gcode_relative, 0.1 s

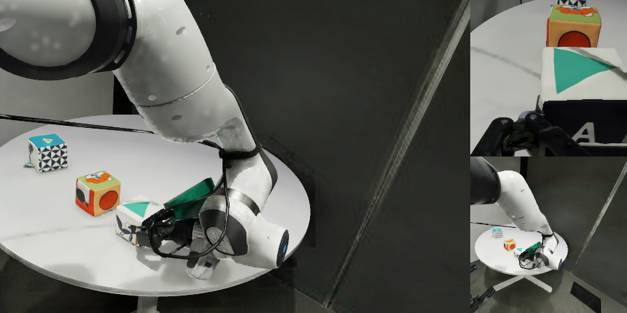R 554 -56 49, -1 94 -35, 100 1 0, 69. Camera 97 -468 534, 82 40 -42, 51 -83 20

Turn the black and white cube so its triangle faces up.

G91 G1 X1.4 Y-0.3 Z-0.4 A0.2 B-0.3 C-0.1 S34.2
